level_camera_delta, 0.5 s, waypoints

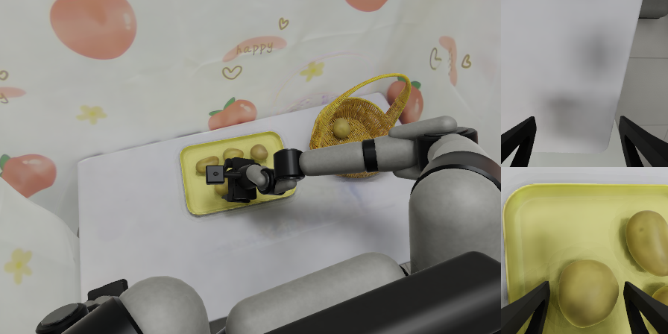R -67 786 363, -61 78 15, -6 -24 97, 64. L -267 753 43, 0 100 0, 34 0 -94, 70. Camera 822, 0 88 47, 100 0 0

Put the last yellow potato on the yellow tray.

R680421496478555516501 L500500500500500500500
